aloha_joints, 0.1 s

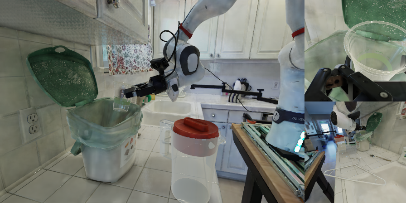R joints -6 12 5 -139 140 129 19, 626 89 268, 83 49 -24, 51 -86 0, 81. Camera 390 622 370, 22 -95 -22, -97 -23 1
[-0.102, 0.207, 0.083, -2.423, 2.439, 2.245, 0.326, 0.91]

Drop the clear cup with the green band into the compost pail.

[-0.076, 0.268, 0.093, -2.316, 2.408, 2.388, 0.372, 0.91]
